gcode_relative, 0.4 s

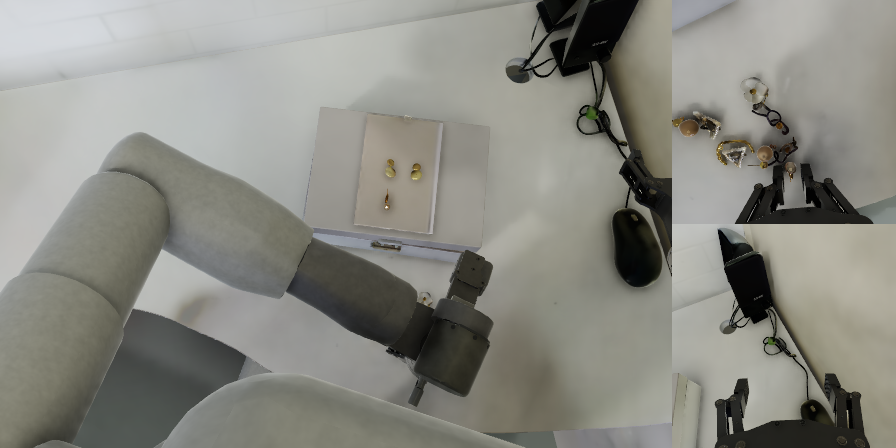R 474 -234 226, 82 10 -57, 12 -99 -1, 72. L 201 -52 12, 0 0 -100, -15 -99 0, 17. Camera 126 37 917, 23 8 -97, 32 -95 0

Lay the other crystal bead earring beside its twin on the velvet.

T2 G91 G1 X1.5 Y-0.4 Z-1.9 A0.1 B-0.2 C0.2 S0.3
